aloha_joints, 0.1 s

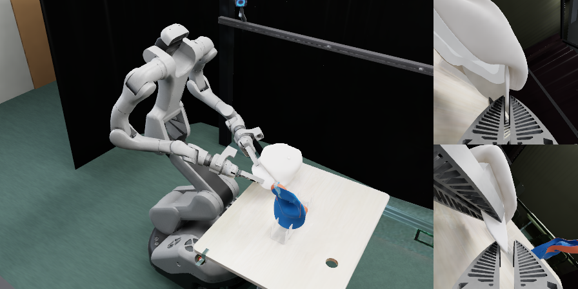R joints -102 -17 -21 -123 -42 -14 3, 347 -46 125, 91 31 -27, 41 -61 68, 27. L joints 105 18 7 -119 -64 19 -17, 300 4 168, 76 -64 -8, -27 -43 86, 8. Base. Camera 1011 -1356 1321, -47 68 -56, 82 57 0
[1.829, 0.309, 0.120, -2.078, -1.118, 0.338, -0.298, 0.07, -1.785, -0.291, -0.375, -2.139, -0.740, -0.251, 0.051, 0.23, 0.000, 0.000, 0.000]

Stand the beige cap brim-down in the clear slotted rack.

[1.829, 0.309, 0.120, -2.078, -1.120, 0.336, -0.298, 0.00, -1.792, -0.293, -0.375, -2.148, -0.740, -0.251, 0.052, 0.23, 0.000, 0.000, 0.000]
